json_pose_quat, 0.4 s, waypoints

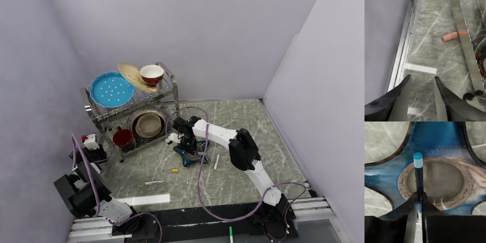R 321 22 47, -3 17 -98, 98 -19 -6, 9. L 344 523 73, 85 16 -49, 19 -98 0, 35. Camera -97 78 850, 63 -2 -78, -7 -100 -3
{"right": {"position": [0.321, 0.022, 0.047], "rotation": [0.077, -0.771, -0.631, -0.043], "gripper": 0.009}, "left": {"position": [0.344, 0.523, 0.073], "rotation": [0.048, -0.860, -0.081, -0.501], "gripper": 0.035}}

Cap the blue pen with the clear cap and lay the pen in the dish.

{"right": {"position": [0.322, 0.025, 0.058], "rotation": [0.080, -0.772, -0.629, -0.048], "gripper": 0.000}, "left": {"position": [0.356, 0.514, 0.071], "rotation": [0.025, -0.854, -0.035, -0.518], "gripper": 0.036}}
